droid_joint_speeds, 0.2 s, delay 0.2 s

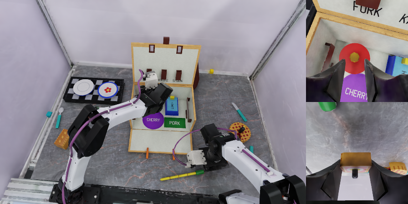R joints 20 75 38 -54 9 -82, 188 -298 52, 5 -14 -99, 97 23 2, 49. L joints -42 121 92 -18 -48 -40, 462 43 119, 83 26 -50, 31 -95 1, 35. Camera -83 -12 884, 55 3 -83, 8 -100 2

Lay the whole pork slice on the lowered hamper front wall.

[0.14, 0.02, 0.23, 0.03, -0.37, 0.25, 0.93, 0.00, 0.00, 0.00, 0.00, 0.00, 0.00, 0.59]
